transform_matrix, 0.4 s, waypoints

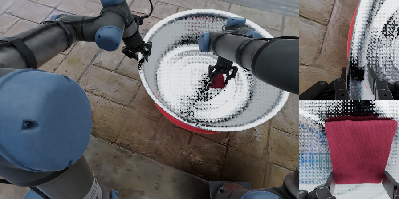R 556 -344 173, -47 0 -88, 0 -100 0, 70. L 587 58 327, -1 -26 -96, 0 -96 26, 34. Camera 77 -6 958, 43 3 -90, 3 -100 -2
right matrix: 0.884 -0.004 -0.468 0.556 -0.004 -1.000 0.001 -0.344 -0.468 0.001 -0.884 0.173; gripper: 0.070
left matrix: 1.000 -0.004 -0.006 0.587 -0.005 -0.965 -0.262 0.058 -0.004 0.262 -0.965 0.327; gripper: 0.034

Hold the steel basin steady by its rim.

right matrix: 0.872 -0.004 -0.490 0.557 -0.005 -1.000 -0.001 -0.272 -0.490 0.004 -0.872 0.174; gripper: 0.033
left matrix: 1.000 -0.003 -0.006 0.587 -0.004 -0.965 -0.263 0.058 -0.005 0.263 -0.965 0.327; gripper: 0.000
